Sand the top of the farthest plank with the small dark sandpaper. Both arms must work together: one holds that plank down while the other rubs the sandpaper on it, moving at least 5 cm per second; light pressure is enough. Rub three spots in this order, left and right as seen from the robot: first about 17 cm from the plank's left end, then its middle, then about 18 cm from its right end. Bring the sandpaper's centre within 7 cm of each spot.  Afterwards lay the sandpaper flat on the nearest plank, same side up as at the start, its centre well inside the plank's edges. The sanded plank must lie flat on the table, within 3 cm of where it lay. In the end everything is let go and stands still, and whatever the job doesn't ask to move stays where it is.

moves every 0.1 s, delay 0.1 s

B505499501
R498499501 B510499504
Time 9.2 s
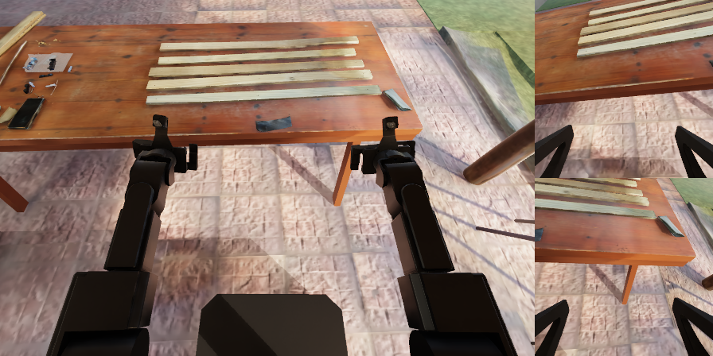C560 R573629351510552585599484498099e579606233 L438629351491552585599515502099e433606233

R498498501 B515498505
R498498501 B518497506
R498498501 L499498500 B520496507
R498499501 B520496507
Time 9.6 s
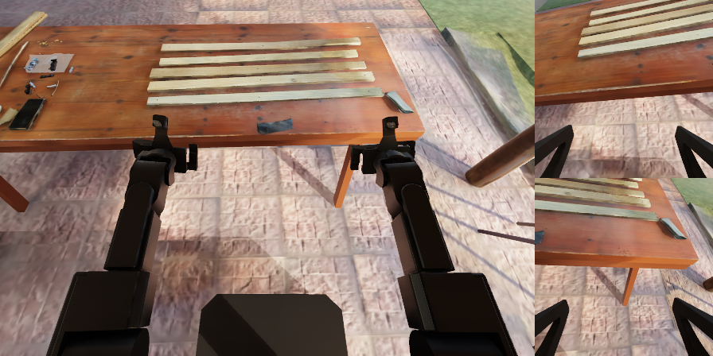C560 R573629351510552585599484498099e579606233 L438629351491552585599515502099e433606233

R498499501 B520496507
B520496506
B519496506
B519496507
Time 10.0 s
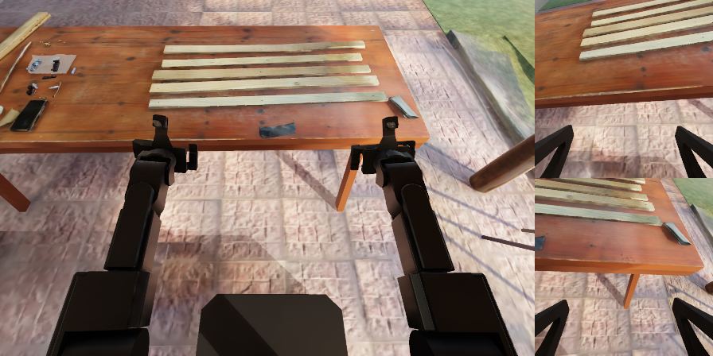C560 R573629351510552585599484498099e579606233 L438629351491552585599515502099e433606233

B519496507
B520496507
B520496507
B520496506
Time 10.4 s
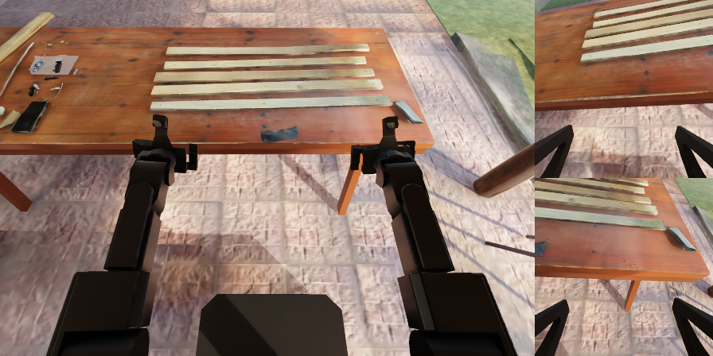C560 R573629351510552585599484498099e579606233 L438629351491552585599515502099e433606233

B520496507
B520496507
B520496507
B520496507
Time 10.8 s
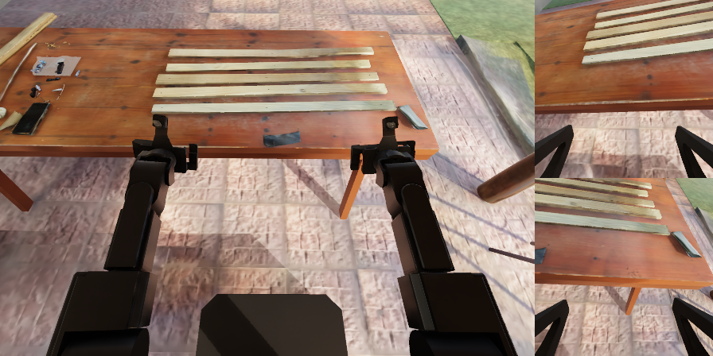C560 R573629351510552585599484498099e579606233 L438629351491552585599515502099e433606233

B520496506
B519496506
B519495507
B519495507
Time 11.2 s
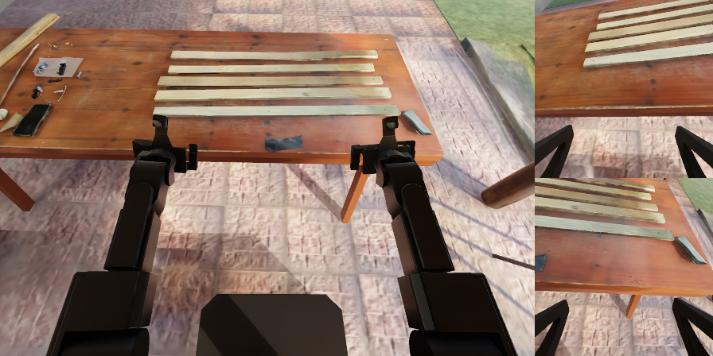C560 R573629351510552585599484498099e579606233 L438629351491552585599515502099e433606233

B519495507
B520496507
B520496507
B520496506
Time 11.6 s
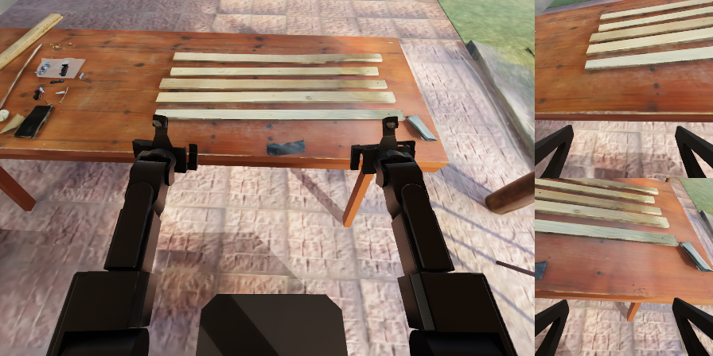C560 R573629351510552585599484498099e579606233 L438629351491552585599515502099e433606233

B520496506
B520496506
B520496507
B520496507
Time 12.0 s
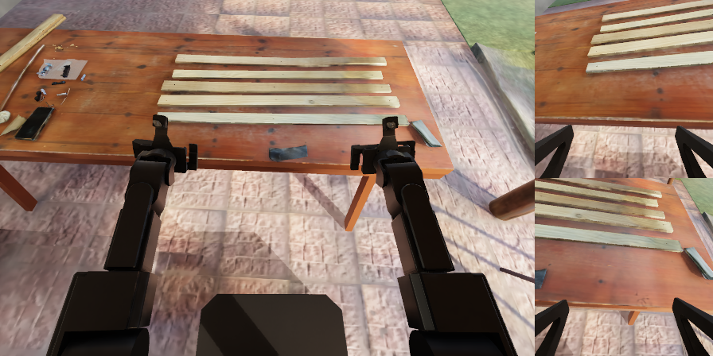C560 R573629351510552585599484498099e579606233 L438629351491552585599515502099e433606233

B519496507
B519496507
B519496507
B519496507
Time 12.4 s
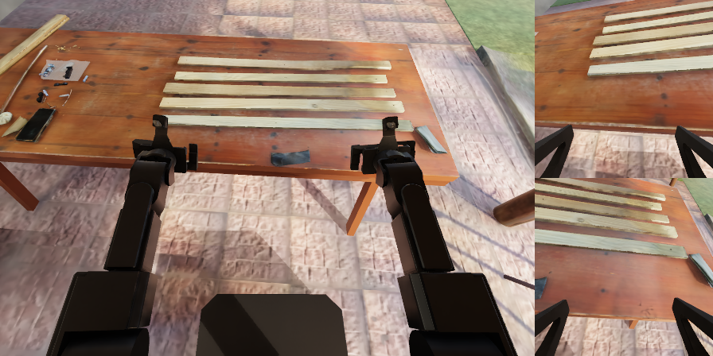C560 R573629351510552585599484498099e579606233 L438629351491552585599515502099e433606233

B520496506
B520496506
B520495507
B520495507
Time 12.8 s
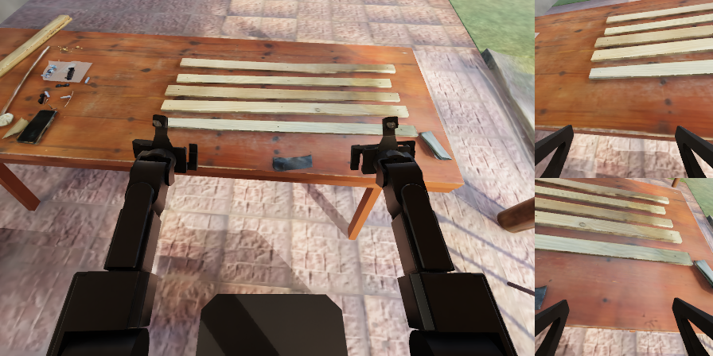C560 R573629351510552585599484498099e579606233 L438629351491552585599515502099e433606233

B520495507
B520496507
B519496506
B519496506
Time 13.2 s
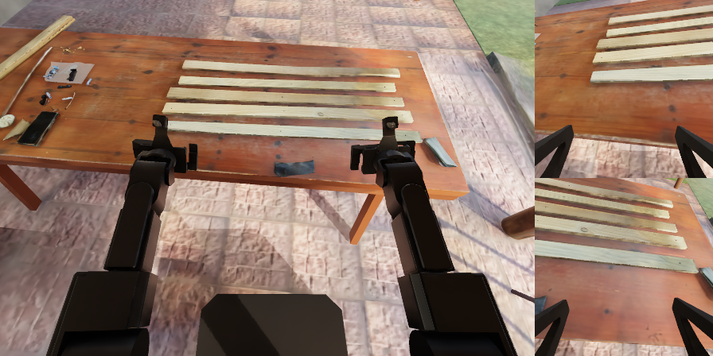C560 R573629351510552585599484498099e579606233 L438629351491552585599515502099e433606233

B519496507
B519496507
B520496507
B520496507
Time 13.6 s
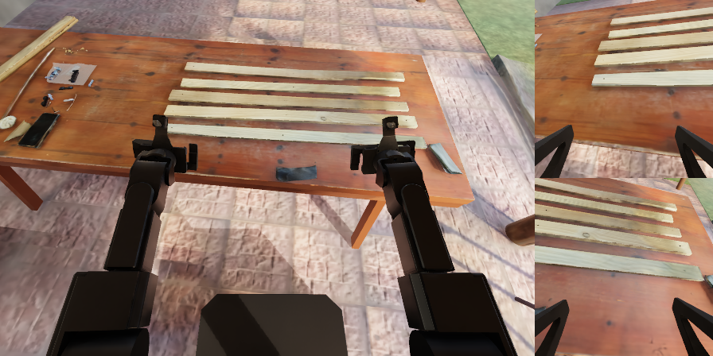C560 R573629351510552585599484498099e579606233 L438629351491552585599515502099e433606233

B520496507
B520496507
B520496506
B520496506
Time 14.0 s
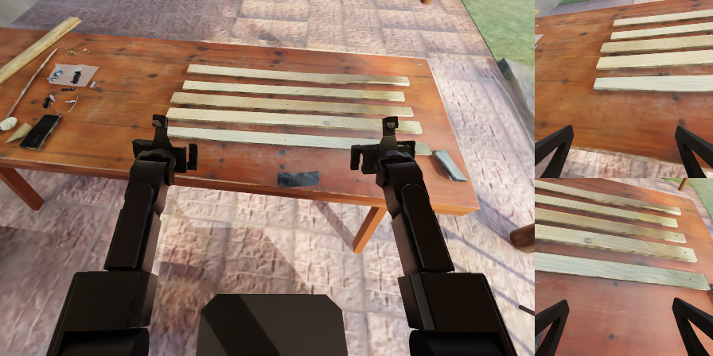C560 R573629351510552585599484498099e579606233 L438629351491552585599515502099e433606233

B519496507
B519496507
B519496507
B519496507
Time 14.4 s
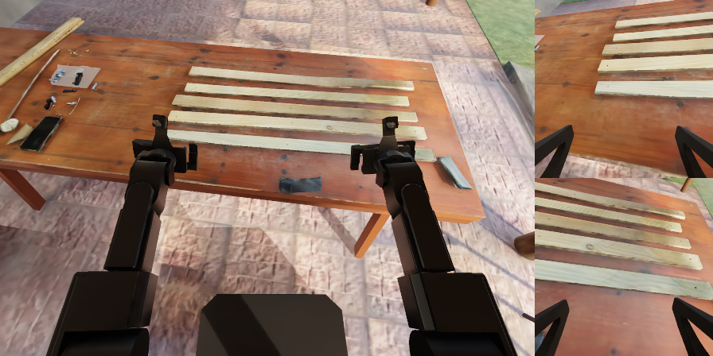C560 R573629351510552585599484498099e579606233 L438629351491552585599515502099e433606233

B520496507
B520496506
B520496506
B520496507
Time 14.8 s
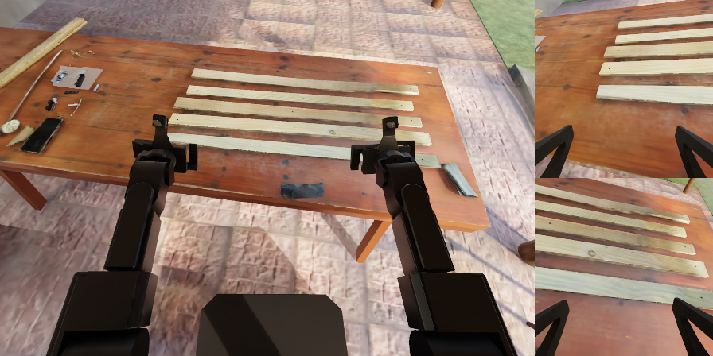C560 R573629351510552585599484498099e579606233 L438629351491552585599515502099e433606233

B520496507
B520496507
B520497507
B519497507
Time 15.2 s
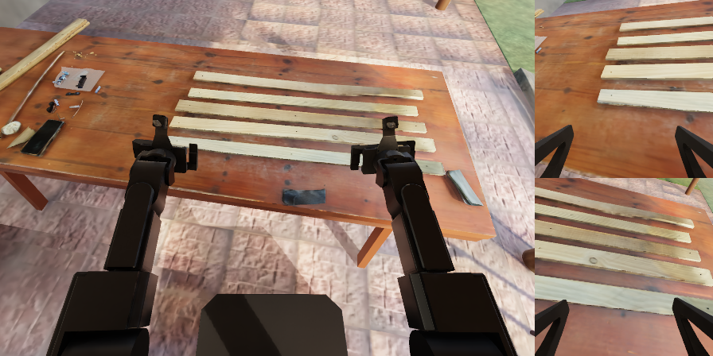C560 R573629351510552585599484498099e579606233 L438629351491552585599515502099e433606233

B519497506
B519497506
B520497506
B520498507
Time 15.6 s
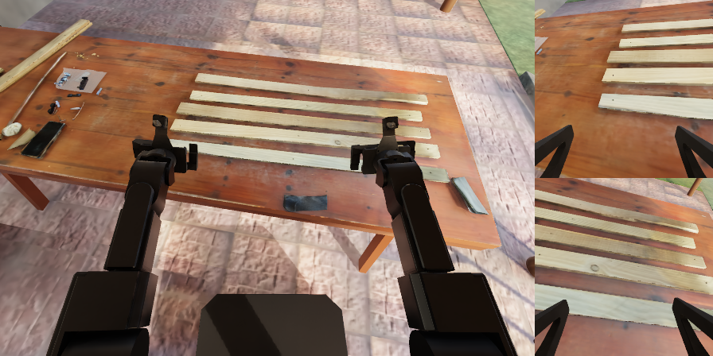C560 R573629351510552585599484498099e579606233 L438629351491552585599515502099e433606233

B520498507
B520498507
B520498507
B520498507
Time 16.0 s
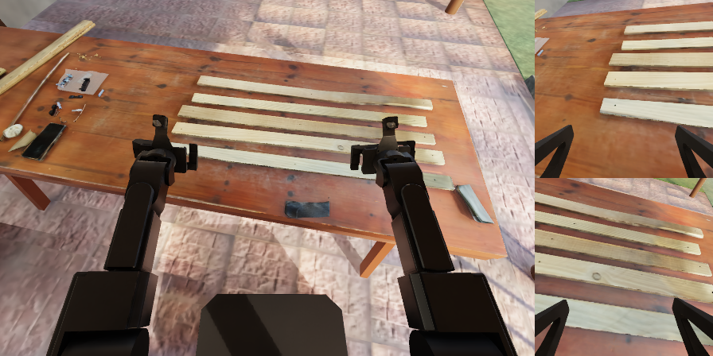C560 R573629351510552585599484498099e579606233 L438629351491552585599515502099e433606233

B520498507
B520498507
B520498507
B520498506
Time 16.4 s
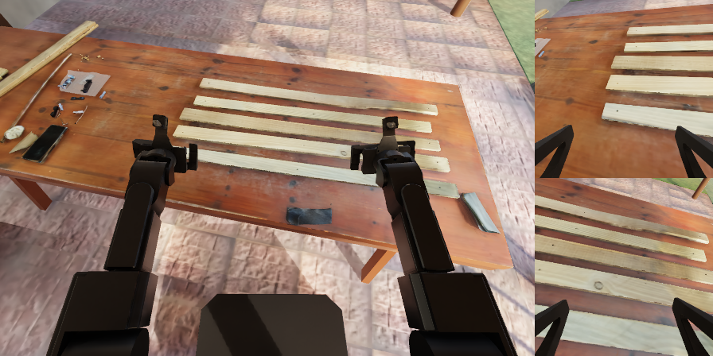C560 R573629351510552585599484498099e579606233 L438629351491552585599515502099e433606233

B520498506
B520498506
B520498507
B520498507
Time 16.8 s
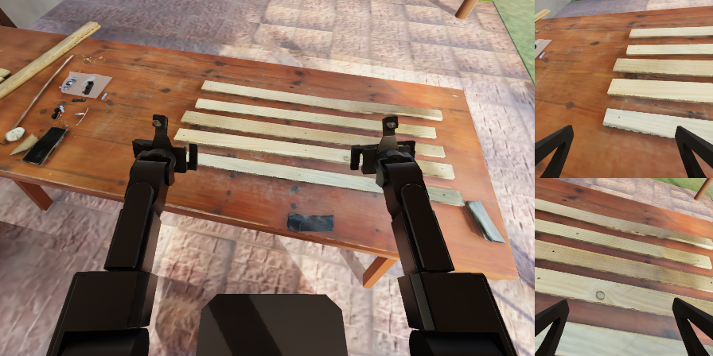C560 R573629351510552585599484498099e579606233 L438629351491552585599515502099e433606233

B520498507
B520498507
B520498507
B520498507
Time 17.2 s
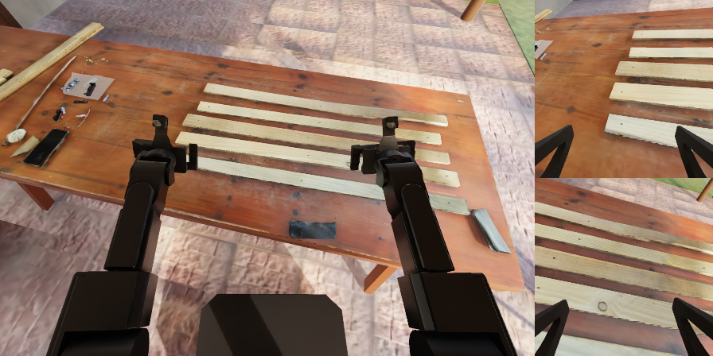C560 R573629351510552585599484498099e579606233 L438629351491552585599515502099e433606233

B520498507
B520498507
B520498506
B520498506
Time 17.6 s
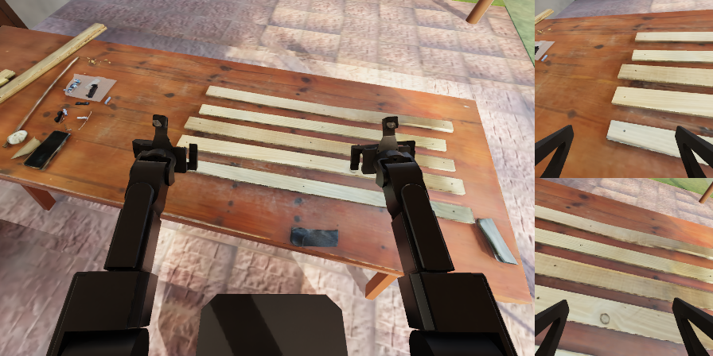C560 R573629351510552585599484498099e579606233 L438629351491552585599515502099e433606233

B520497507
B520497507
B520498507
B520498507
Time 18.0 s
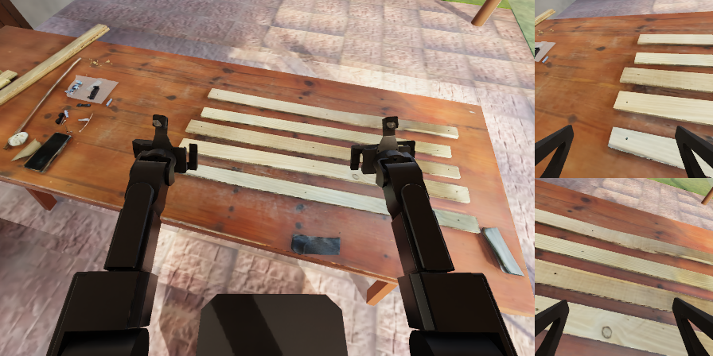C560 R573629351510552585599484498099e579606233 L438629351491552585599515502099e433606233

B520498506
B520498506
B520498507
B520498507
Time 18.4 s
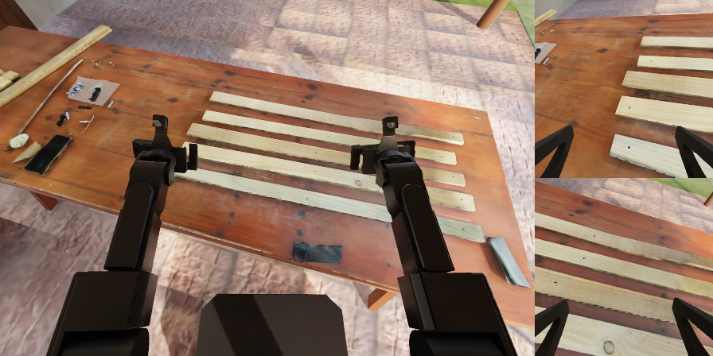C560 R573629351510552585599484498099e579606233 L438629351491552585599515502099e433606233

B520498507
B520498507
B520498506
B520498506
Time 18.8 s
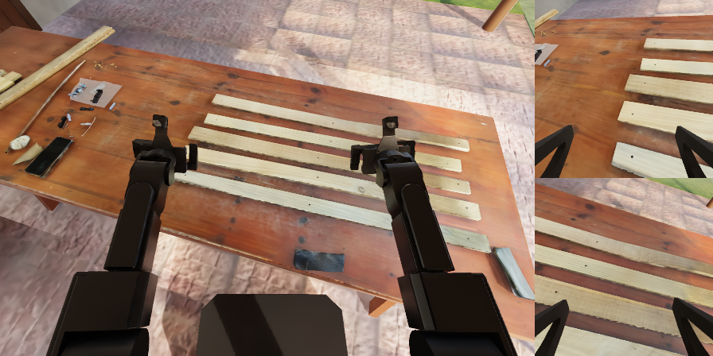C560 R573629351510552585599484498099e579606233 L438629351491552585599515502099e433606233

B520498507
B520498507
B520497507
B520497507
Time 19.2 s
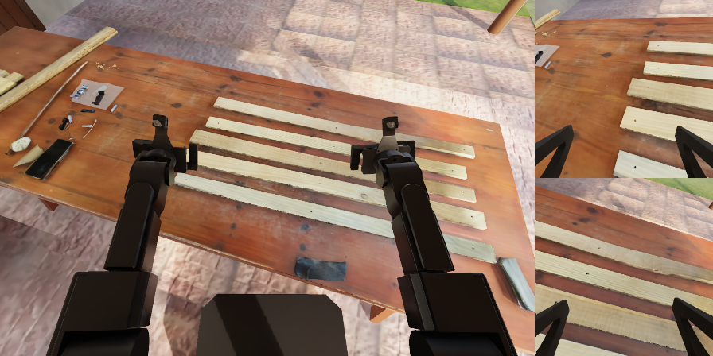C560 R573629351510552585599484498099e579606233 L438629351491552585599515502099e433606233

B520497507
B520498506
B520498506
B520498507
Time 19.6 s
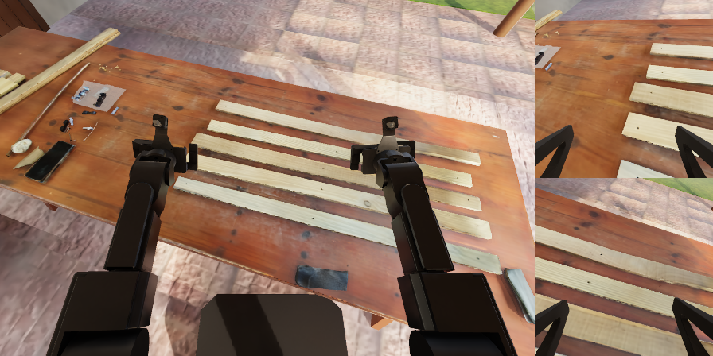C560 R573629351510552585599484498099e579606233 L438629351491552585599515502099e433606233

B520498507
B520498507
B520498507
B520498506
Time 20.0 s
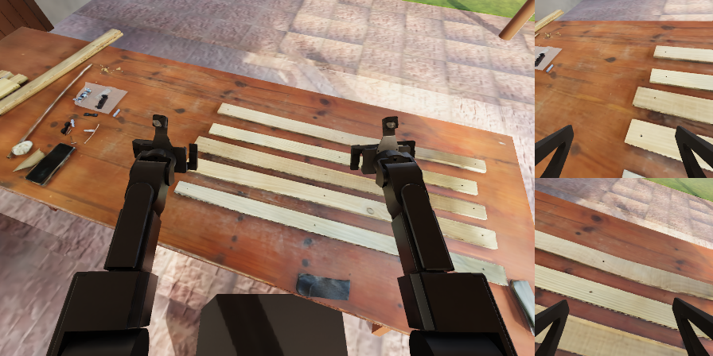C560 R573629351510552585599484498099e579606233 L438629351491552585599515502099e433606233

B520498506
B520498507
B520498507
B520498507
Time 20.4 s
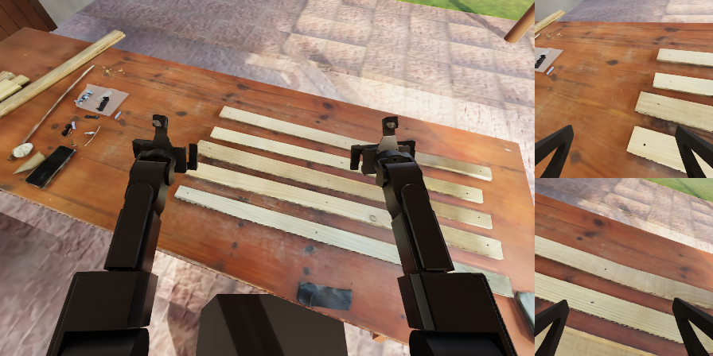C560 R573629351510552585599484498099e579606233 L438629351491552585599515502099e433606233

B520497507
B521497507
B521497507
B521498506
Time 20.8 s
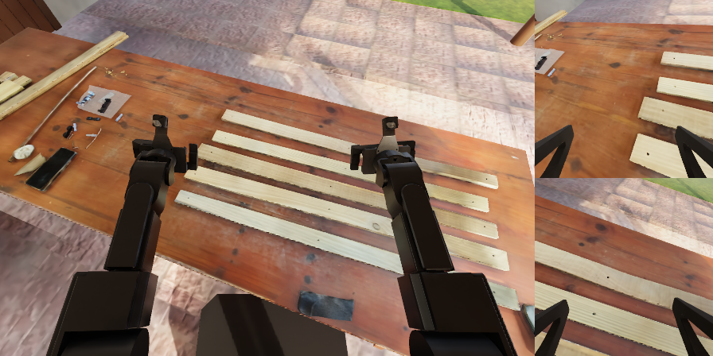C560 R573629351510552585599484498099e579606233 L438629351491552585599515502099e433606233

B520498506
B520498507
B520498507
B520498507
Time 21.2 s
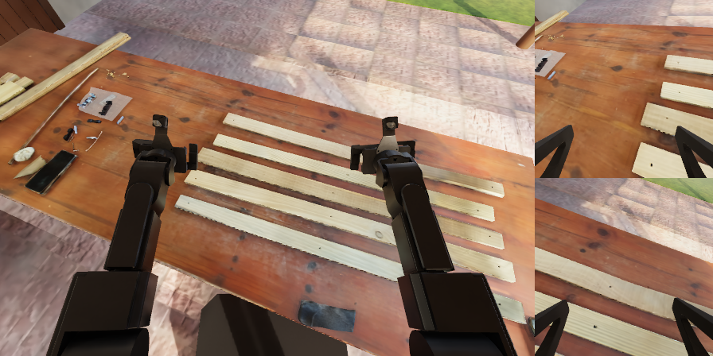C560 R573629351510552585599484498099e579606233 L438629351491552585599515502099e433606233

B520498507
B520498506
B520498506
B520498507
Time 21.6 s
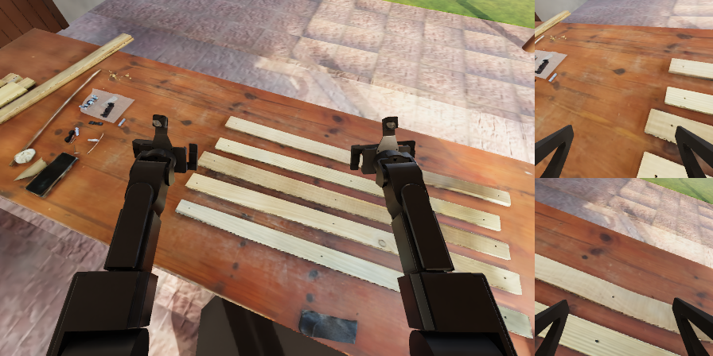C560 R573629351510552585599484498099e579606233 L438629351491552585599515502099e433606233

B520497507
B520497507
B520497507
B520498506
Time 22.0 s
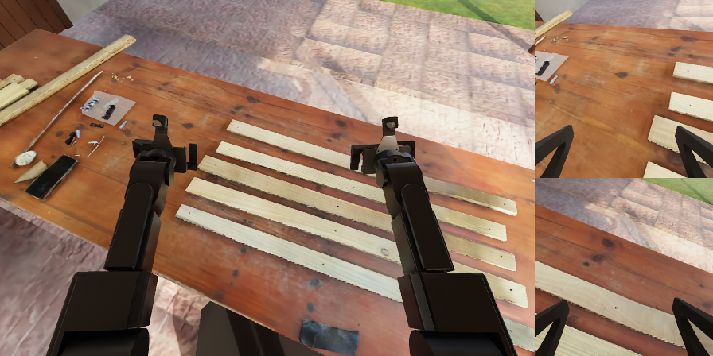C560 R573629351510552585599484498099e579606233 L438629351491552585599515502099e433606233

B520498506
B520498507
B520498507
B520498507
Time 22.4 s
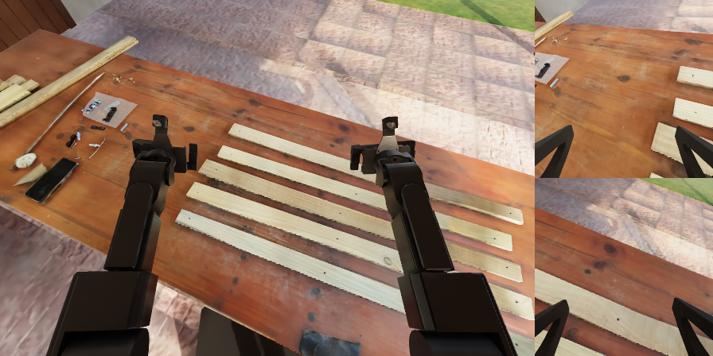C560 R573629351510552585599484498099e579606233 L438629351491552585599515502099e433606233

B520498507
B520498507
B520497506
B521497506
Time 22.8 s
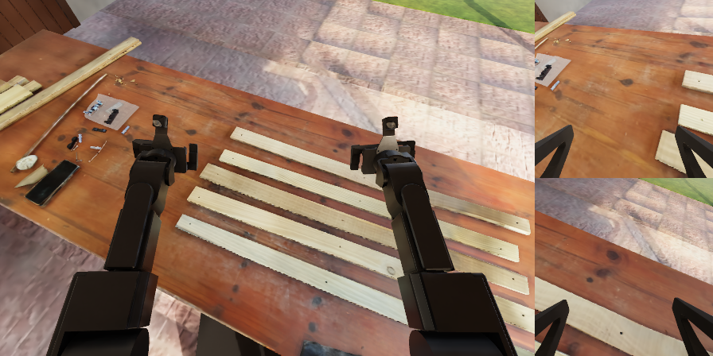C560 R573629351510552585599484498099e579606233 L438629351491552585599515502099e433606233

B521497507
B516498505
B511499503
B506500501
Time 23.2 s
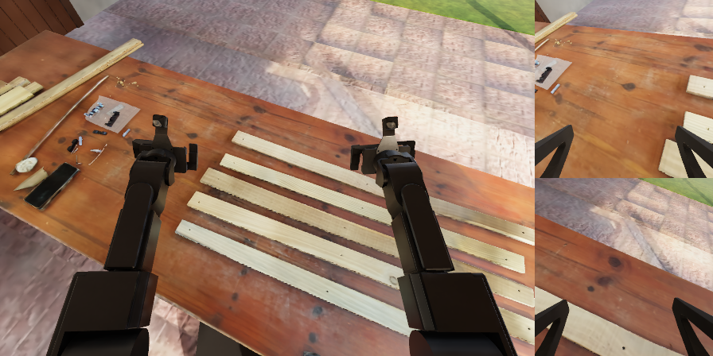C560 R573629351510552585599484498099e579606232 L438629351491552585599515502099e433606233

hold
hold
hold
R499499495499499500500 L505499504499501500494
R498499489499497500500 L511499509498502499494
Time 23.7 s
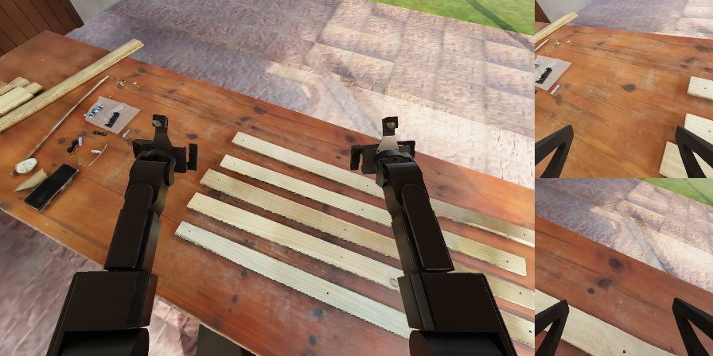C560 R573629350510552585599484498099e579606232 L438629351491552585599515502098e433605234

R495497476499493499500 L522497520496505498481
R495499463497491498500 L534495528495507497484
R495498451496489497494 L541494534495507496473
R491494447496486497494 L545497534493508496481
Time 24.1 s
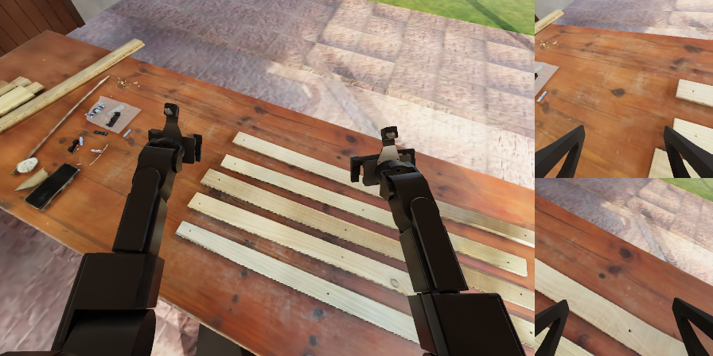C560 R570629340501556583598484509098e583605223 L446627358497557582599514495072e435604242

R490492443496485497494 L547498536492509496472
R490492443496485497500 L546497536492509496482
R489492443496484497495 L545498535492508496472
R488492443496484498500 L545500534492508496481
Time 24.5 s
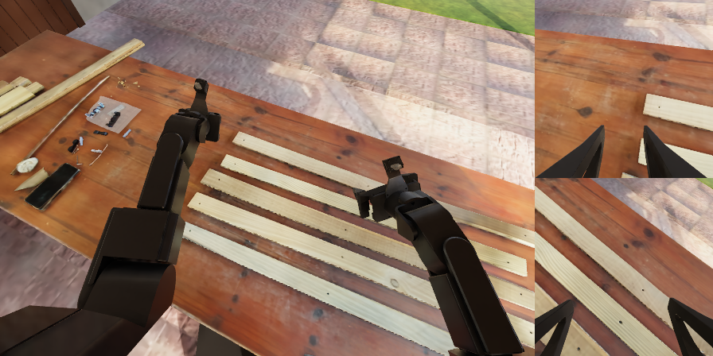C560 R565628318485562577594483531090e593599206 L463625372509565575598507482033e441600259

R489493442496485498494 L541501529492508497480
R488494442495485497500 L535501525492507498490
R487494442495484497495 L524502517494505498488
R486493443495484498500 L517503512496503499495
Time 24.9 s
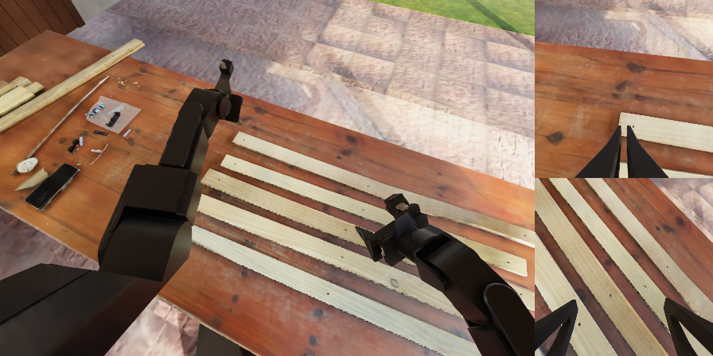C560 R559627295471568568584484552082e603589191 L477624383519571568596502472002e446593274

R487494441495484498495 L509504505497501500500
R486494441495484498500 L506503501
R487494441494484498495 L504499501e496496504
R487494442495484498500 L504499501e495496504
